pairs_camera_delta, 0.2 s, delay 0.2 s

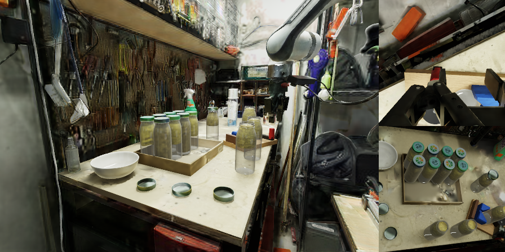R 356 -25 776, 2 98 21, -82 14 -55, 53. Camera 262, -1 -98 -19

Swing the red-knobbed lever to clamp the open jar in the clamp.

position x=+14 y=+21 z=+53 rotation rx=-1.1 ry=+2.7 rz=+0.8 grip=+1
